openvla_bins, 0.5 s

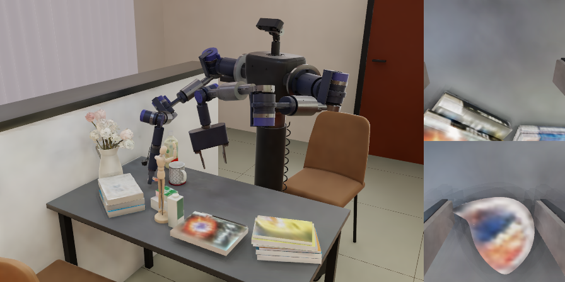R -305 187 1968, -21 92 32, -8 -34 94, 58. L 12 97 1760, 20 92 34, 96 -24 10, 89. Camera 891, 0 -94 -34

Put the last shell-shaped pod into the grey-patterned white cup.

145 94 112 131 109 169 152 128 128 128 128 128 128 255
